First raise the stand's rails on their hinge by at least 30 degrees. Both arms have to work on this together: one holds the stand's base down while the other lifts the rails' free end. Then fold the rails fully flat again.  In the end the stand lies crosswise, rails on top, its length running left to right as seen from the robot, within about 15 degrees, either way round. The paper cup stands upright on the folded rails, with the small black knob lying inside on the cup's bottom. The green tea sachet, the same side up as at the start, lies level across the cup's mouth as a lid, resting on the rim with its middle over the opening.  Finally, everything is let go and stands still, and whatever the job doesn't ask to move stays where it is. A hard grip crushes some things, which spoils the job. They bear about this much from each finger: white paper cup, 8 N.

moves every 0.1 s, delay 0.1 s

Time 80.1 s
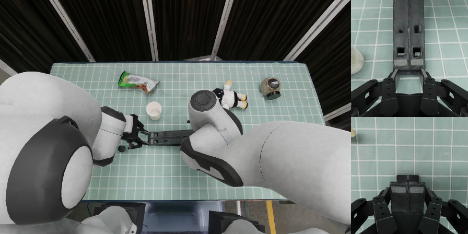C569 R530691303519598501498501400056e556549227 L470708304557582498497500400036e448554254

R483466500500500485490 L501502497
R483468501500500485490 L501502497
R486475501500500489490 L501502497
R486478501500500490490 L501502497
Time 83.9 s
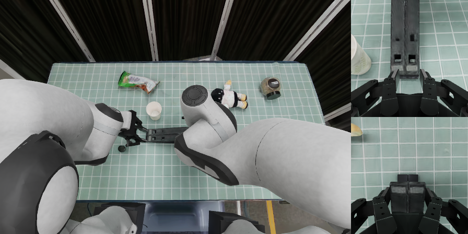C569 R529693305512599500495501400056e554550229 L469702305555583498496500400036e445551247

R514533492501497516490 L497485496
R512530492501497514490 L498485497
R509528493501497513490 L499487499
R506523493501496511490 L500491500
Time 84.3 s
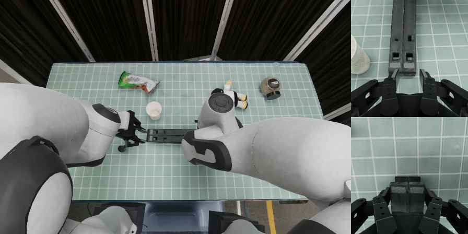C569 R532703305495600501494500400056e554552235 L468699304557582498497500400036e444550244

R505520494501496509490 L500496500
R504515494500496507490
R503511495500496506490 L500503500
R502506496501497505490 L500503500
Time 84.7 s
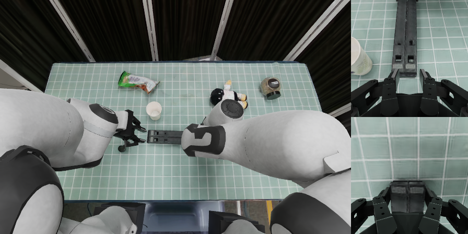C569 R533709303487599500495500400056e554555240 L468697304558582498497500400036e444549242

R501504498501497504490 L500503501
R501502498501497503490 L500503501
R501501498501497502490 L500503501
R501500498501497501490 L500503501
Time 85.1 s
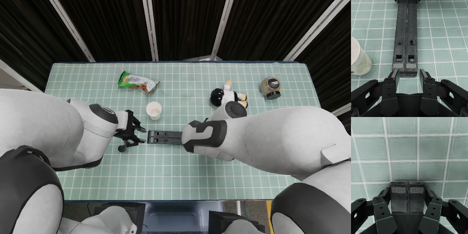C569 R533710303484599501495500400056e555556242 L468697304558582498497500400036e444549242

R501500498501497501490 L500503501
R501500498501497501490 L500503501
R501500498501497501490 L500502502
R502501498 L500502502
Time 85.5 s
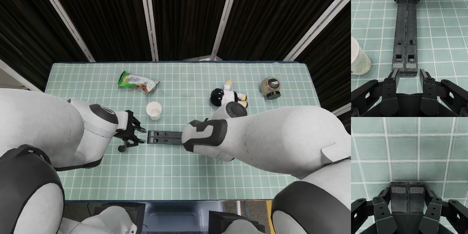C569 R533710303484599501496500400056e555556243 L468698303557582498497500400036e444549242

R502501498 L500501503
R502502498 L500500503
R502503498 L500500502
R502504498
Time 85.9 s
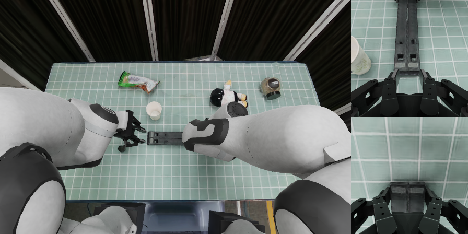C569 R533710303483599501497501400056e556556243 L468698304557582498497500400036e444549243

R502504498
R502505498499500499529 L493495497500500507500
R502505498499500499529 L486491494500500515500
R502495498499500499529 L478491490501498521522
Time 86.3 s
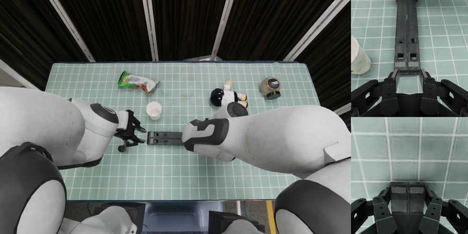C569 R533711303483599501497501400063e556556243 L466699304553585496495498400036e444549242

R502484499500500499522 L476490486502497523522
R513473497500501497513 L478492483503497521519
R523464494499502495500 L481494482503497519511
R531458487498503493500 L482496483503497517500
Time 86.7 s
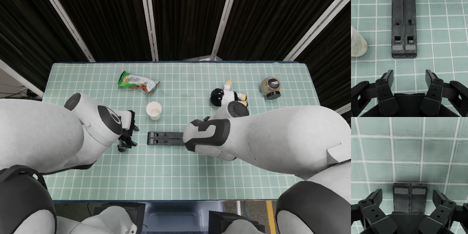C569 R536708305485599502498502400085e557554240 L458698302533594496496497400058e443547237

R523465485497503495500 L489496487503498512500
R526469481497504494500 L488497488503498511500
R531474479497504494500 L486498489503497513500
R538477478497504492500 L482499488503497515500
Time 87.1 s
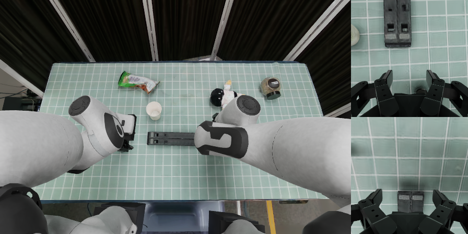C569 R545700304491600502497502400085e560550232 L454699299520598496496497400058e443547234

R530482480497504494500 L487497490503497511500
R533482480497505494500 L487497490504497511500
R537482480497505493500 L485498490504497512500
R544481479497505492500 L483499489504497514500
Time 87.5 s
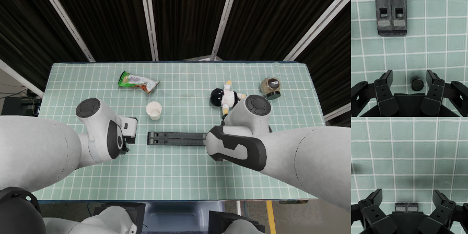C569 R555697301497600501496501400085e563548226 L450700297507600496496496400058e443547233

R534484482498505494500 L488498491504497510500
R536483481498505494500 L489500492504497510500
R538483481498505493500 L489502492504497511500
R543482480497505491500 L488504492505497513500
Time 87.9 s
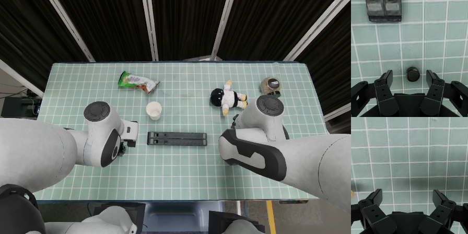C569 R566693299503600501494501400085e566547221 L445702295494600496496496400058e443547233

R534485482498505493500 L492504494504497509500
R535484482498505493500 L498503495503497504500
R538484481498505492500 L502502497503498501500
R544483480498506491500 L504501498502498500500
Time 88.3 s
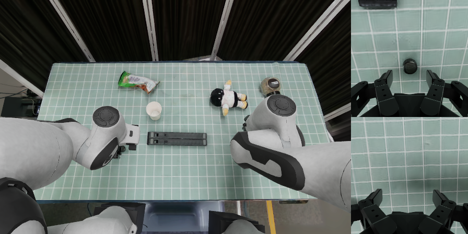C569 R577690297509600500492500400085e568546216 L442702293485599498497497400058e442547233

R535485482498505493500 L504500499502498499500
R536485481498505493500 L504500499502498499500
R538484481498505492500 L504500499502498499500
R544483480498505491500 L503500498
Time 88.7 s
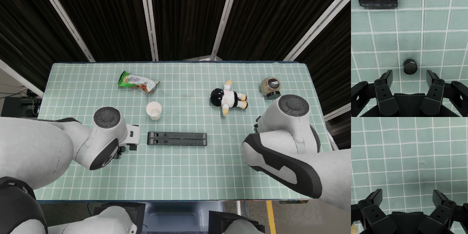C569 R588687295515599498491500400085e569546212 L443702294485599499499499400058e442547233

R535486482499505493500 L502500498
R536485483499506492500
R539484482499506491500
R542484482499506491500
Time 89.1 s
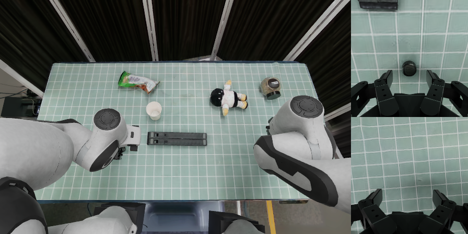C569 R599685292521598498489500401085e570545209 L443703293486599499499499400058e442547233

R535485484499505492500
R532486485499505493500
R528487487499505493500
R526488488499505493500
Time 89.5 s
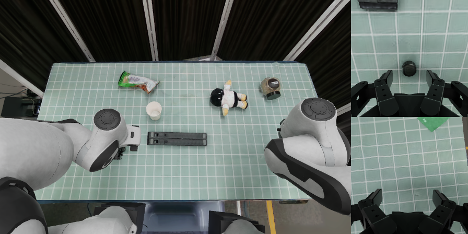C569 R608682289526596497487501401085e570545207 L443703293486599499499499400058e442547233

R524488489499505494500
R521489490499505494500
R519489491499504495500
R517490491499504495500
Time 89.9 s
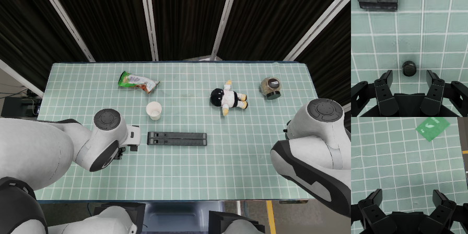C569 R613681288529596497486501401085e570545206 L443703293486599499499499400058e442547233

R516490491499504495500
R516491491499504495500
R515491491499504495500
R513491492499504496500
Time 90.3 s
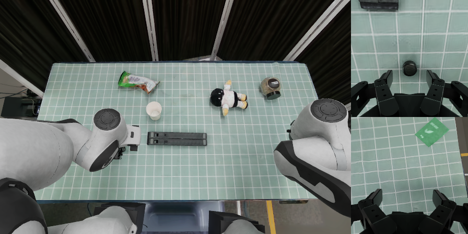C569 R616680288531595496486501401085e570545206 L443703293486599500499500400058e442547233

R510492492499505496500
R508493493499504496500
R507493493499504496500
R506493493499504497500
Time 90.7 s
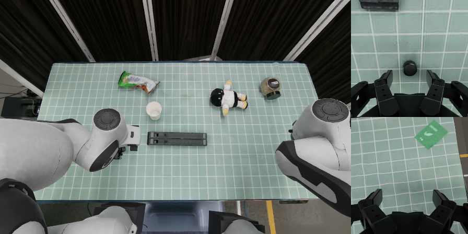C569 R617680288531595496486501401085e570545205 L443703293486599500499500400058e442547233

R506493493499504497500
R505494495500503497500
R502495497
R499498498
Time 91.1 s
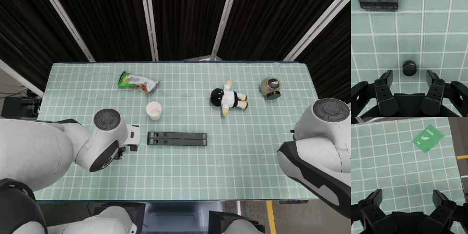C569 R620678286534594495483501402085e570545204 L443703293486599500499500400058e442547233

R497500499
R496502499
R497502499
R498502499
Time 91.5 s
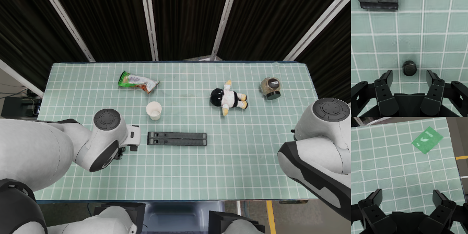C569 R619678286534594495482501402085e570545203 L443703293486599500499500400058e442547233

R499502499
hold
hold
hold
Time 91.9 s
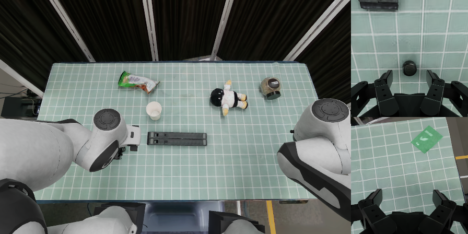C569 R619678286534594494482501402085e570545203 L443703293486599500499500400058e442547233

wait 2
R512505494501506503500 L498508499
R524511487503512505500 L496517499
R527513485503514506500 L496520499
R532518483505517508500 L498521501
R535521482505518508500 L500519504499499496500
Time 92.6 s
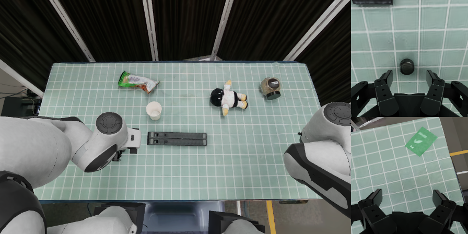C569 R626680281530595493470502405085e572545204 L441705291483598500498500400058e441547236

R532520485505516508500 L502516507500499496500
R535520485505516508500 L502513508500499496500
R538520486505516508500 L502511508500499497500
R537518489504514507500 L502509507500499497500
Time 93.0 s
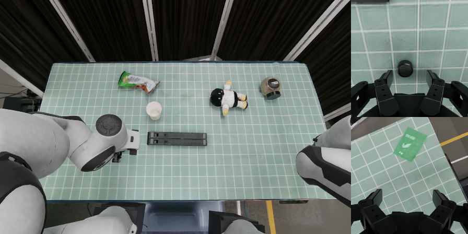C569 R634685274520598493452504412085e575546207 L441707291483599500498500400058e440548239

R541519487504514506500 L503508507500499497500
R543521486504515506500 L503508507500499497500
R540520488504514506500 L503508507500499497500
R542523487504514506500 L502507506500499497460
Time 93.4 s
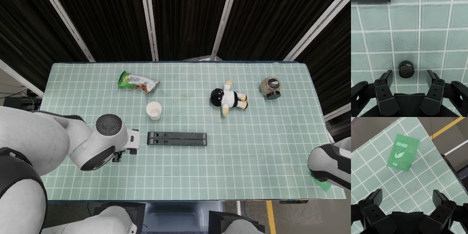C569 R643689269512599494437503422085e579547212 L442708292484599500498500400058e439549241

R543526486504515506500 L501506504499499498460
R540525488503513505500 L501504502499499499460
R540531487503514504500 L501501500500500500460
R539537488503515505500 L501499500500500500463
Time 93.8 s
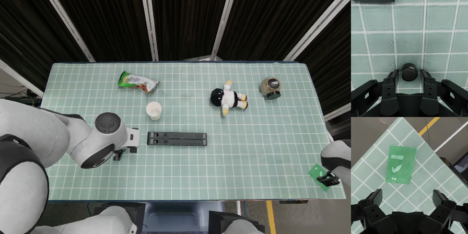C569 R651694264504600498425501434085e584549220 L442710293486599499499499400029e438550244

R534536491503513504500 L500498499501500500471
R526528495501508502500 L500498499500500500472
R518519500 L500498499500500500472
R512511505 L501492499500500500472
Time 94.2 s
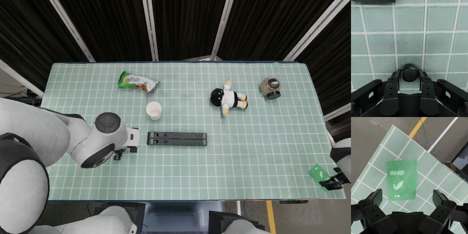C569 R658702260499600499417499444085e590552228 L442710293486599500499499400027e438550244

R509507506 L503486499
R509505506 L505474498
R508504503 L507463496
R506504500 L511457502500502503490
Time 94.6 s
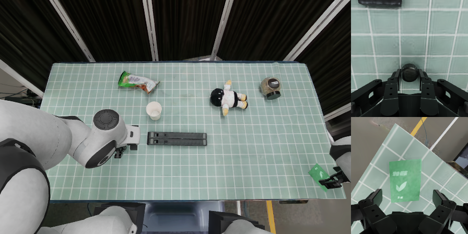C569 R659703262500600500417500444085e591554230 L443706295489599499501499400027e440548240

R504503499 L516455508501503503490
R501501499 L521455514501503503490
L516467510500502502490
L519474516
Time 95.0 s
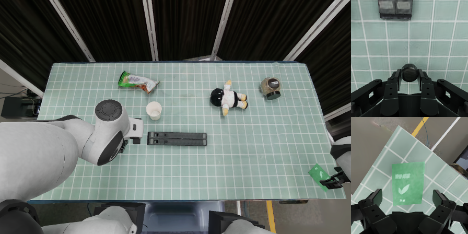C569 R660704262500600499417500444085e592554231 L448695300487599501500501400027e444546229

L522481521
L528484527497502501490
L525488521497501501490
L528491523497501500490
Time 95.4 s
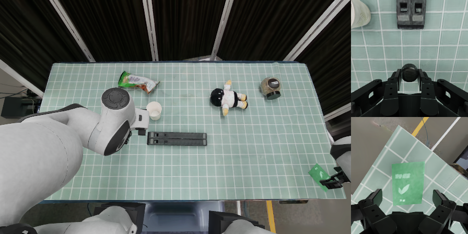C569 R660704262500600499418500443085e592554231 L453689308486599503499503400027e446546227

L530494525496500500490
L533493530496499500490
L528495523496499500490
L530495525496499500490
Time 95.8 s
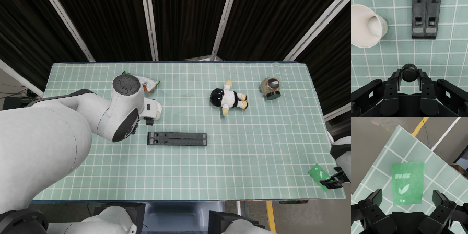C569 R660704262500600499418500443085e592554231 L460687316486599503498503400027e446546232

L531495526496499500490
L532494528497499500490
L529495524497499500490
L526498521497499501490
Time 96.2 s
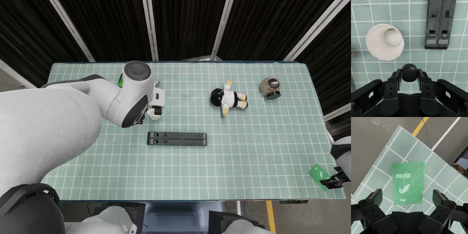C569 R660703262500600500418500443085e592554231 L467685325487599503498503400027e447548238

L522501517497499501490
L520502515497499501490
R498501499 L517503513497500502490
R498501499 L515502511497500502490
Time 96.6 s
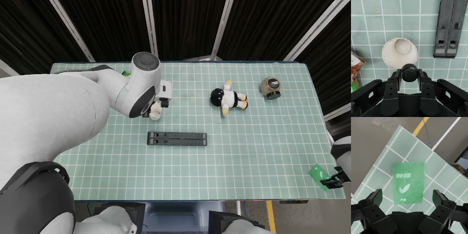C569 R660703262500600500418500443085e592554231 L473685330488599502499502400027e448550243

L513501509497500502490
L512500507498500502490
L511500506
L510499506
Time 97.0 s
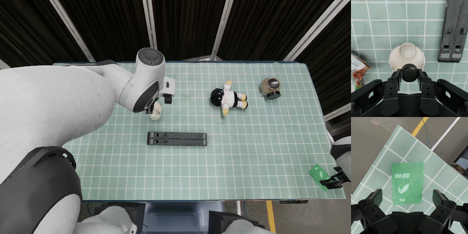C569 R660703262500600500417500443085e592554231 L475686334488599501499501400027e448551247

L510499505498500502490
L508499503498500502490
L506499501498501502490
L505498499498501502490
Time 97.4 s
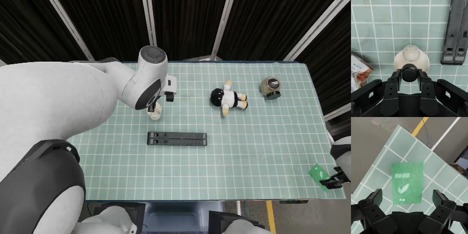C569 R660703262500600500418500443085e592554231 L476686335488599501500501400027e448552249

L505498497498501503490
L504497497498501503490
L504497497498500502490
L504497498
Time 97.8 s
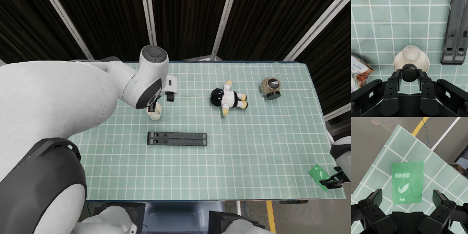C569 R660703262500600500418500443085e592554231 L477686335487599500499500400027e449552249

L503498499
hold
hold
hold
